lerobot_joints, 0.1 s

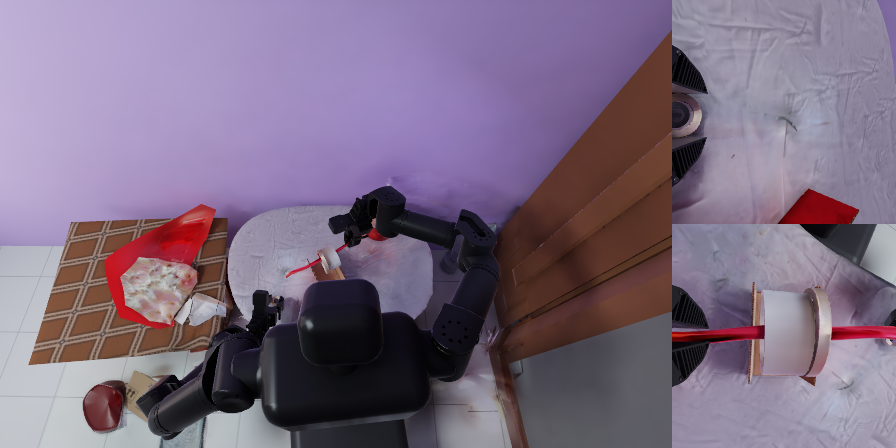R joints -74 -37 86 -98 -7 33 72, 449 -74 220, -12 25 -96, 92 40 -1, 10. L joints 19 53 -33 -111 48 11 25, 326 227 28, 69 -20 -70, -24 -97 4, 35. Camera -100 12 1440, 46 -3 -89, -10 -99 -2
{"right_j1.pos": -74.5, "right_j2.pos": -37.5, "right_j3.pos": 86.2, "right_j4.pos": -97.9, "right_j5.pos": -6.5, "right_j6.pos": 32.8, "right_j7.pos": 72.1, "right_grip.pos": 10, "left_j1.pos": 18.8, "left_j2.pos": 52.9, "left_j3.pos": -33.3, "left_j4.pos": -110.8, "left_j5.pos": 48.1, "left_j6.pos": 10.6, "left_j7.pos": 24.6, "left_grip.pos": 37}

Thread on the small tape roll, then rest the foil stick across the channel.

{"right_j1.pos": -74.5, "right_j2.pos": -37.5, "right_j3.pos": 86.2, "right_j4.pos": -97.9, "right_j5.pos": -6.5, "right_j6.pos": 32.8, "right_j7.pos": 72.1, "right_grip.pos": 0, "left_j1.pos": 24.5, "left_j2.pos": 57.2, "left_j3.pos": -27.9, "left_j4.pos": -115.6, "left_j5.pos": 56.2, "left_j6.pos": 4.0, "left_j7.pos": 21.3, "left_grip.pos": 0}
